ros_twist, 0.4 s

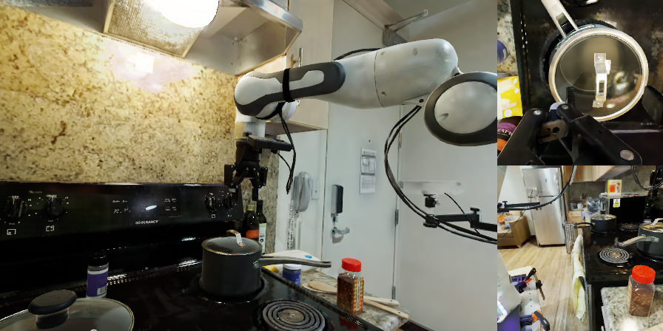R 688 -142 251, 2 -1 -100, 41 91 0, 70. Camera 348 503 336, 46 -89 2, -89 -46 5

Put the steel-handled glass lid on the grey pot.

twist: {linear: {x: 0.000, y: 0.000, z: 0.000}, angular: {x: 0.00, y: 0.00, z: 0.00}}
gripper: {position: 0.070}
